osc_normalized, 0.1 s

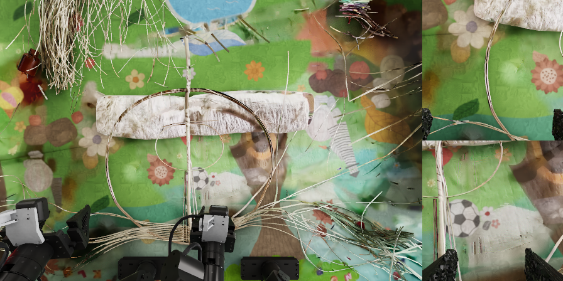R 255 -15 179, 56 -6 -83, -6 -100 3, 54. L 282 319 262, 46 4 -89, 8 -100 0, 94. Camera 447 -6 722, -1 0 -100, 0 -100 0

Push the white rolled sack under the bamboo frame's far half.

[0.000, 0.000, 0.000, 0.000, 0.000, 0.000, -0.17, 0.000, 0.000, 0.000, 0.000, 0.000, 0.000, -1.00]
